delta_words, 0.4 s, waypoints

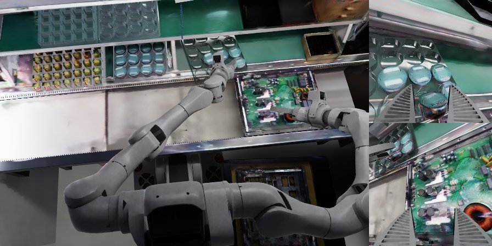R 406 1169 452, -43 80 42, 88 47 2, 81. L 181 1184 707, 26 63 73, 95 -31 -6, 70. Camera 1252, -2 95 32, 100 2 0

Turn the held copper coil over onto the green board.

R right 0 tipaway 0 open 1 L right 4 down 6 away 1 tipaway 1 cw 1 tipleft 2 close 4
